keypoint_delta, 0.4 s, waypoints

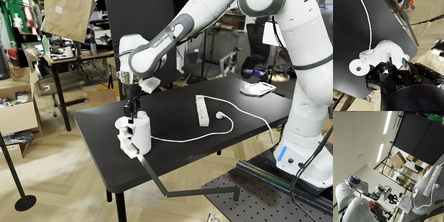R -142 507 849, -2 99 -10, -24 -11 -97, 42. Camera 680, 0 48 88, 100 0 0

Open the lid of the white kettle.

R509489539472484391492480473
